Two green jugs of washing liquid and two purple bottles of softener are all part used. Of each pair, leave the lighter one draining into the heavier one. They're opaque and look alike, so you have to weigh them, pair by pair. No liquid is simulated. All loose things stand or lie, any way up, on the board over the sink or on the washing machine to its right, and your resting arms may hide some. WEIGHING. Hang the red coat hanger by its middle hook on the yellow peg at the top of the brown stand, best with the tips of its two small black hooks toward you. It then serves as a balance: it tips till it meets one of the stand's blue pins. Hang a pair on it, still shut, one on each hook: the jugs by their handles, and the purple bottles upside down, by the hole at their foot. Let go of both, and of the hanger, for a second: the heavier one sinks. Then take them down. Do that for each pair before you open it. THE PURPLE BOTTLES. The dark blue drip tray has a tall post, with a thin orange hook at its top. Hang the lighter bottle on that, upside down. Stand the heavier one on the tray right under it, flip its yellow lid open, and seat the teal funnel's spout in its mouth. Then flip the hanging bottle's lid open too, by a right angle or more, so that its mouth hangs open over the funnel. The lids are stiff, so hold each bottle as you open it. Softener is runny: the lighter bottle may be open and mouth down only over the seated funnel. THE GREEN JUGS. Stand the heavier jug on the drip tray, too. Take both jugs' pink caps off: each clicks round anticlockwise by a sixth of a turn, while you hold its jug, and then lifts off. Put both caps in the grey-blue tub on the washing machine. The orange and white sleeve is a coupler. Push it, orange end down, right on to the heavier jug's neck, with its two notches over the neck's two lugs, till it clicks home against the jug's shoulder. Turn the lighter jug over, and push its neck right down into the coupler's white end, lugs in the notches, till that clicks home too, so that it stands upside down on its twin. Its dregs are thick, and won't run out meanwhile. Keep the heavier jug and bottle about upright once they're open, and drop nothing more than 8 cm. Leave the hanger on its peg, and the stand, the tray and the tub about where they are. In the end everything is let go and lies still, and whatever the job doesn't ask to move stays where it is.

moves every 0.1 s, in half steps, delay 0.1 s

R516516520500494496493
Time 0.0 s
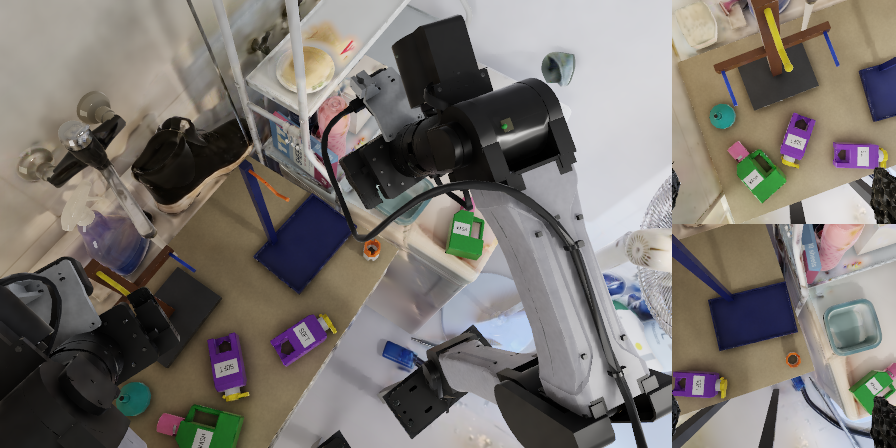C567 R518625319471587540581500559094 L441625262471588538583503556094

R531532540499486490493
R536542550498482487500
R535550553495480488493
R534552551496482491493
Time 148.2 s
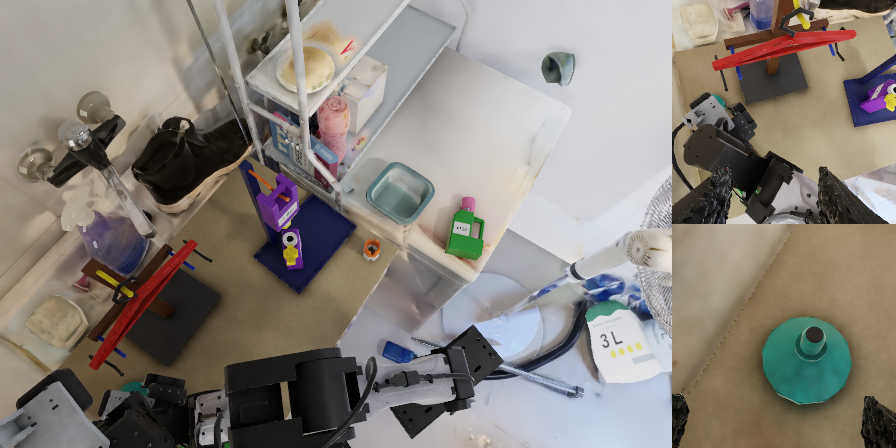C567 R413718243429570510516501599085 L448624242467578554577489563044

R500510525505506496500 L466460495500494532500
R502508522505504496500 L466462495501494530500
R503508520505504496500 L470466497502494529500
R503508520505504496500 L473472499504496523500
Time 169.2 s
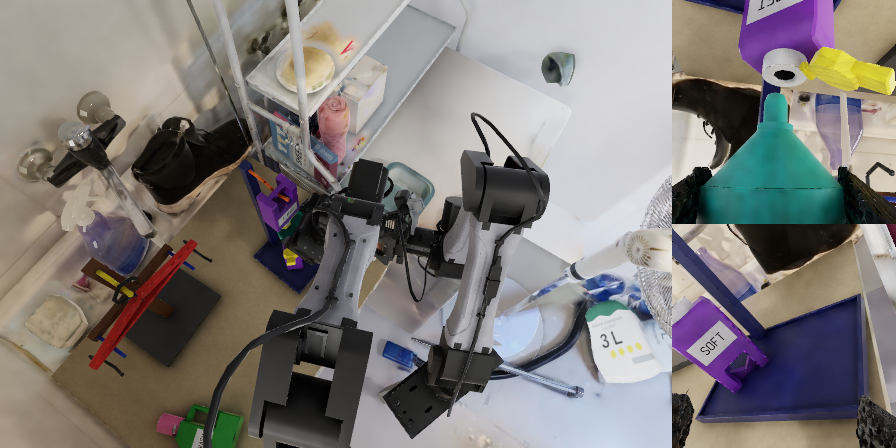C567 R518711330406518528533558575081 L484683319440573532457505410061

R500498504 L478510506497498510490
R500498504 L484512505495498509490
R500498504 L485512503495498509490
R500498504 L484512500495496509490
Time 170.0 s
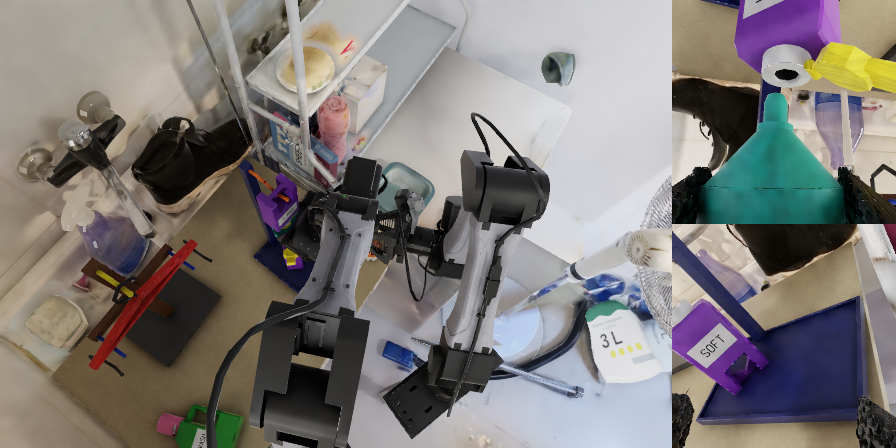C567 R518710330406517529533558575081 L483685320438572531457503410061

L496496500
L497498496
hold
hold
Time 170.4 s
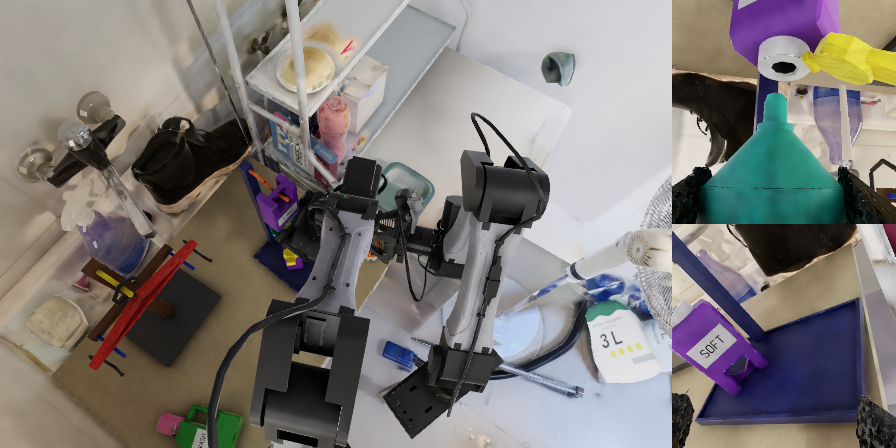C567 R518710330406517529533557575081 L482684320437571531458502409061

hold
L500506496498498499490
L500512496
L498516495496498500490
L499522493
L499522493
L500520496
L499518493
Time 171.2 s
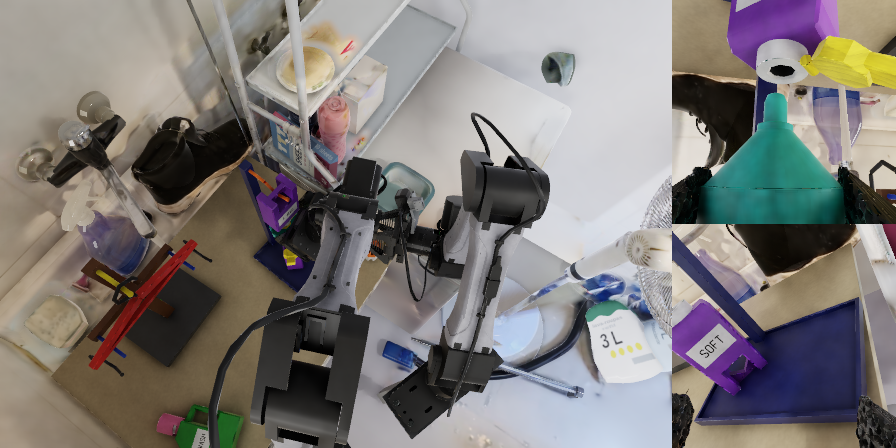C567 R518710330406518529534557575081 L482685320437571530458501409061

L499516493
L499516493
L499516493
L499514493
L499512493
L500506496
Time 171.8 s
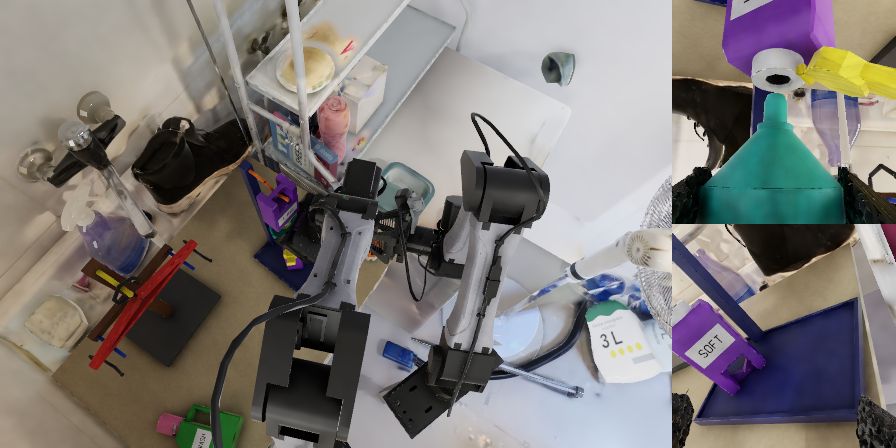C567 R518710330406518529534557575081 L482687320436571529458499409061

hold
hold
hold
L503504504
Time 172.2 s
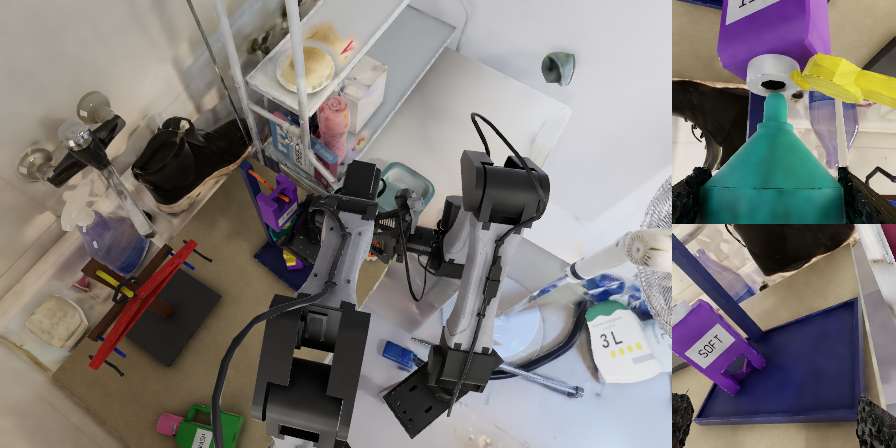C567 R518710330406518529534557575081 L481687319436571529458500409061

L502508505501498498490
L503512506
L502508508
L502508508
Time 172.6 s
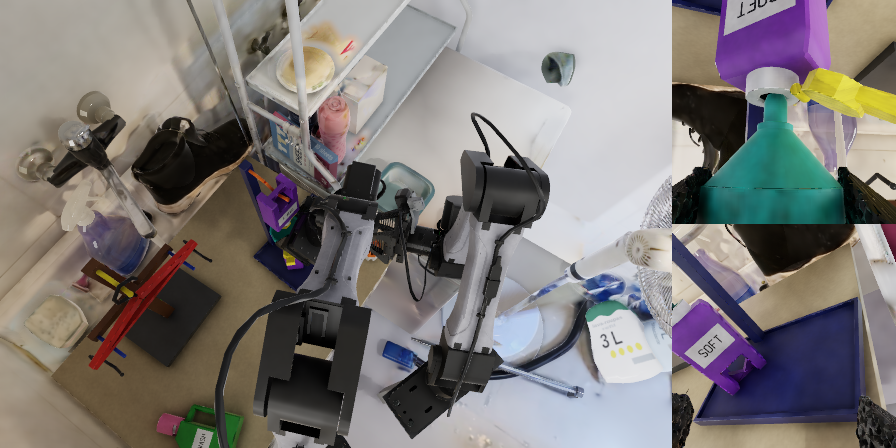C567 R518710330406518529534557575081 L482689320436572528459500409061

L503510506
L502508505
L502512501
L502514501
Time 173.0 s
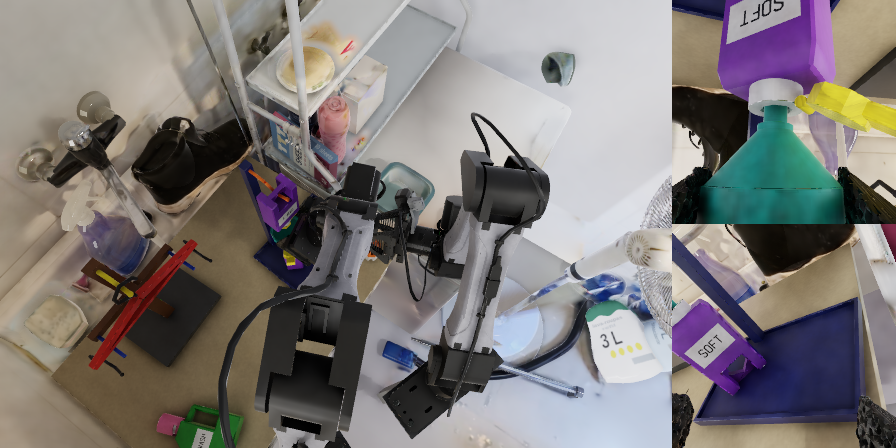C567 R518710330406518529534557575081 L482690320436572528459500409061

L502512501
L502508501
hold
hold
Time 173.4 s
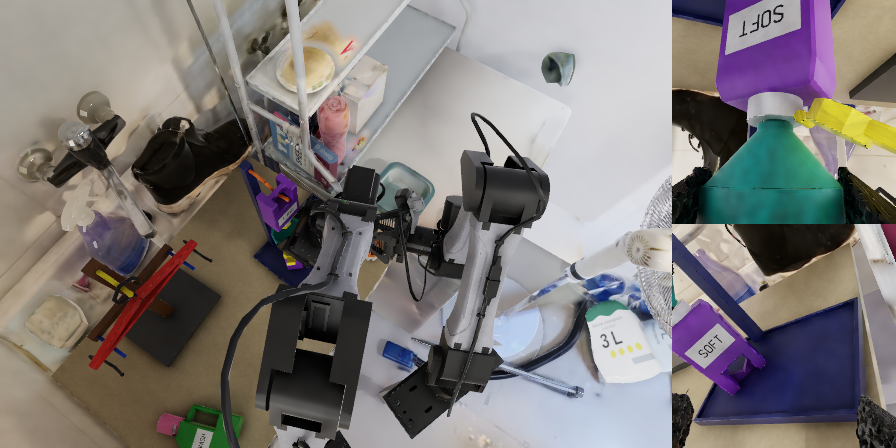C567 R518710330406518529534557575081 L482692320436572528459500409061

hold
L502500501498500499521
L502502501498500499521
L498504487496498500519
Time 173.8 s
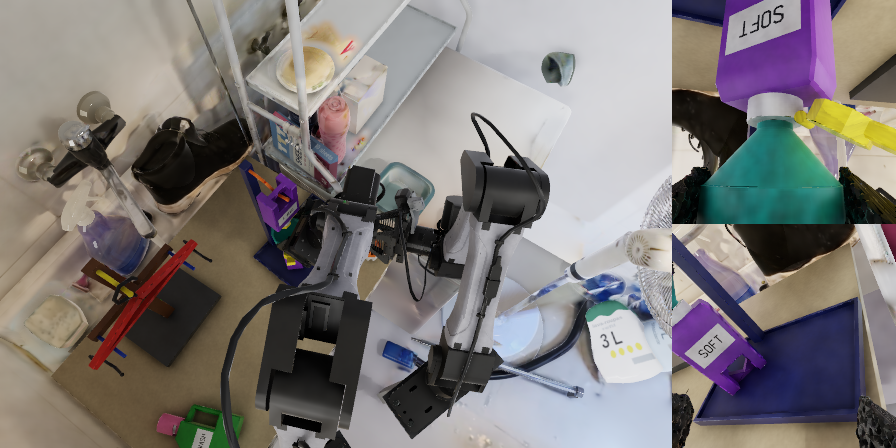C567 R518710330406518529534557575081 L482692320436572528460500409080

L495504477491494500500
L515480472496494500500
L535458469498494499500
L540452474
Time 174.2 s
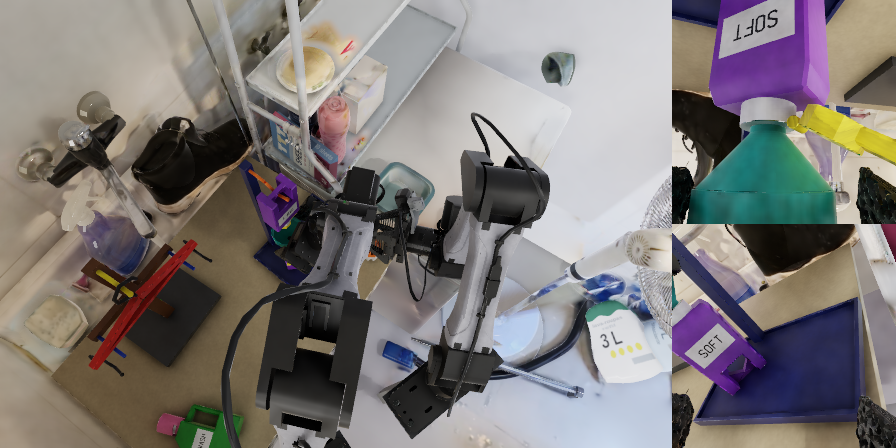C567 R518710330406518529534557575081 L482693317435572525463499407081

L548430488511492492500
L548414499523486487500
L541404504534478484500
L540400506538472480500
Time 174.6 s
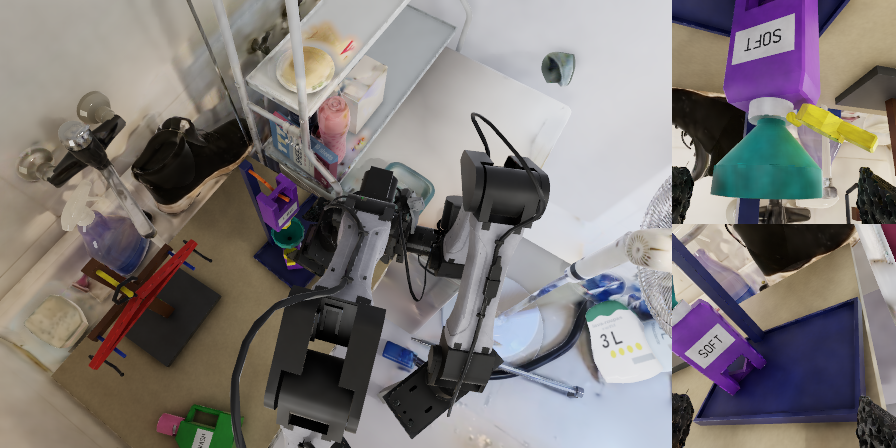C567 R518710330406518529534557575081 L488688317436572526468506405081

R502500501505498498500 L537400504542470478500
R502502501509498496500 L532402504542468473500
R498492499523496492495 L530404500542468473500
R496482500535494487495 L529404502543466471500
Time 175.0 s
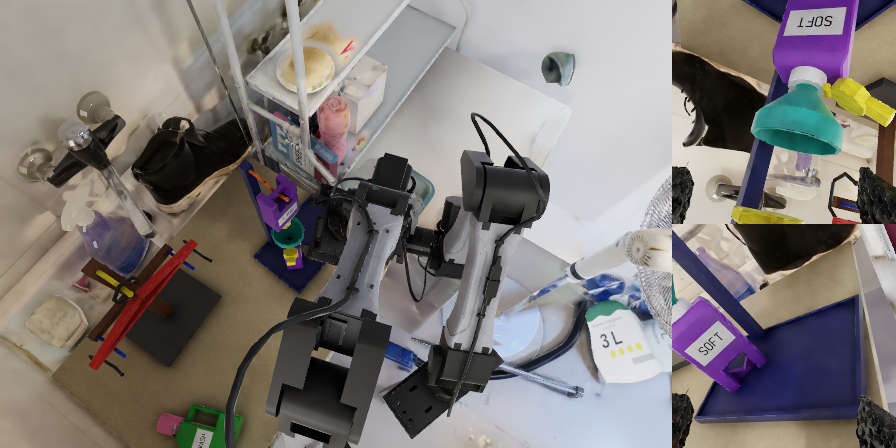C567 R518711330406518529534556575080 L492680319438572530482524405081

R492470498545492484490 L526404503543466471500
R490458501554492482493 L524406502541466470500
R484452500558488482489 L521408500541466470500
R482452499559488480493 L517408498541466470500
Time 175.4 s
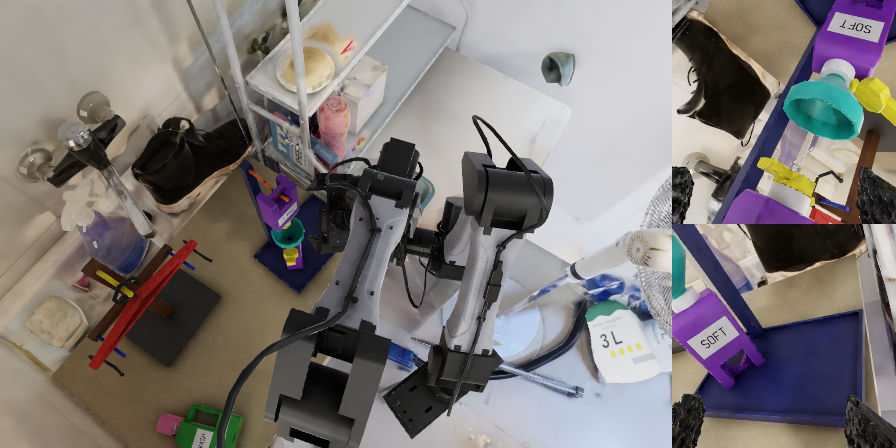C567 R517707328406519529535538586067 L494672322440573534505545411081

R481452501561488481489 L514408496542466469500
R480452498561488481493 L509406496542464469500
R480454498561488481489 L505408496542462469500
R479452500562486482493 L500408496542462469500
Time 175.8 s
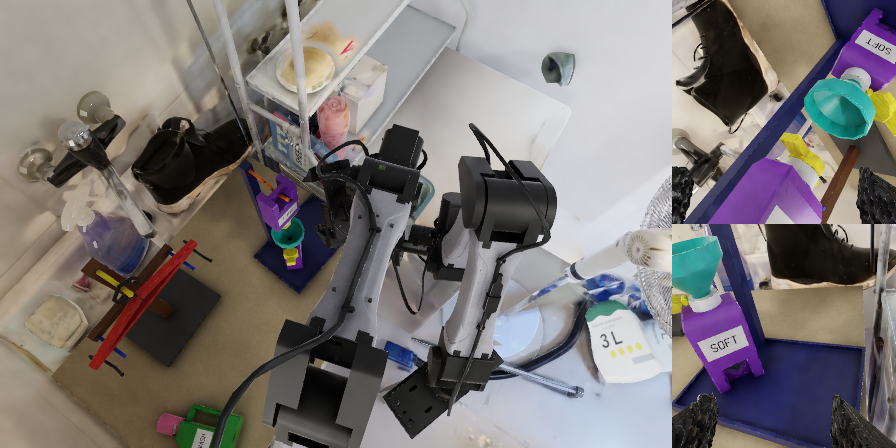C567 R514701327406520528531513594053 L495665324442573536525558423081

R481454501563488480490 L496412491541462470500
R480458498561488481493 L489412487541460470500
R482462495558488482489 L484412487541458468500
R484464496558490482493 L483412486541456468500
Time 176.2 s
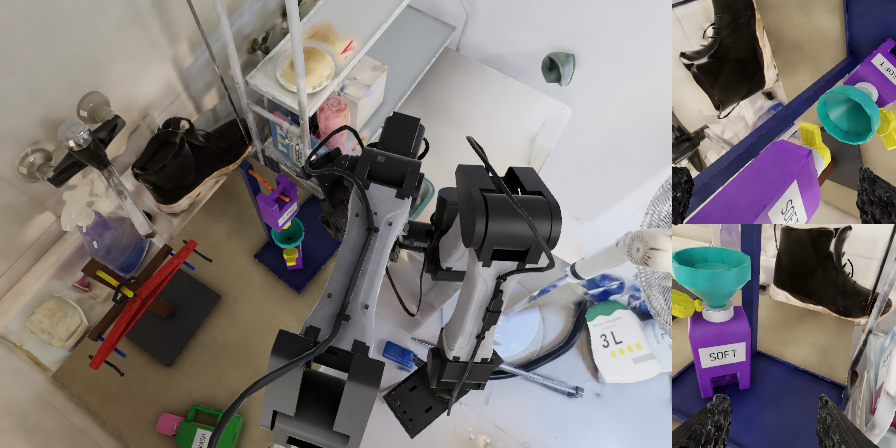C567 R511695326406520528525483595040 L494659324443573537545566440081

R485466494558490482490 L483414481541456468500
R486468492558490482493 L485418478540456469505
R485464494558490482489 L486422472538456468505
R485464494557490484492 L486422472539456467500
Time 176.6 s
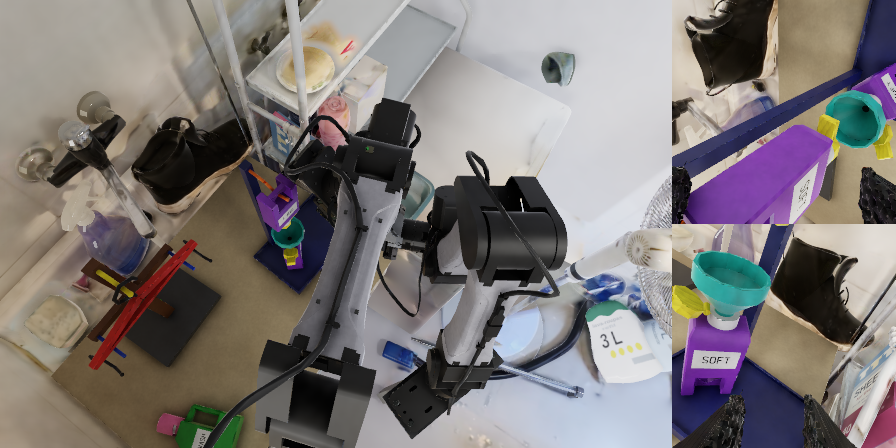C567 R509690325406520528517457589028 L491654324443574536563567462085

R482462492557490484491 L488424468539456467500
R482460492556490485495 L487424465537454466500
R480456491556490485500 L492426466537454466500
R480454491558490486500 L496428466537456466500
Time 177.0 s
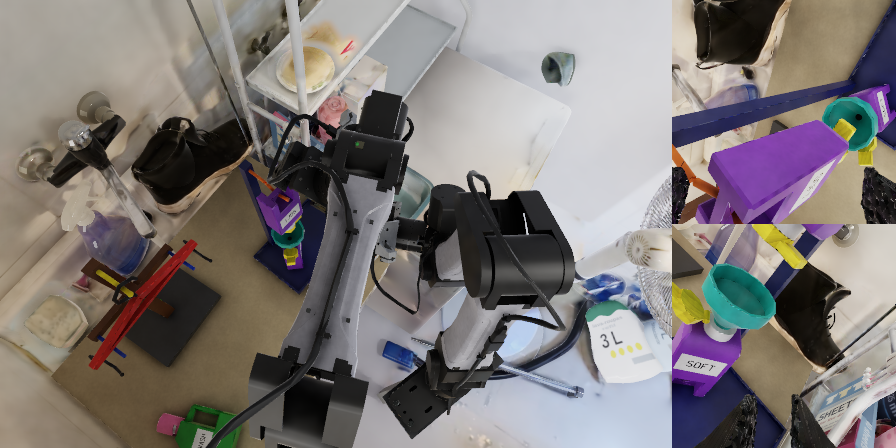C567 R506684323406519528509435575019 L489649322445576535577562487085

R480454491558490486500 L498434462536456467500
R480456491558492486500 L500434463536454467500
R482460492558492486500 L500436466536454467500
R482464492558494486500 L500438466535452465500
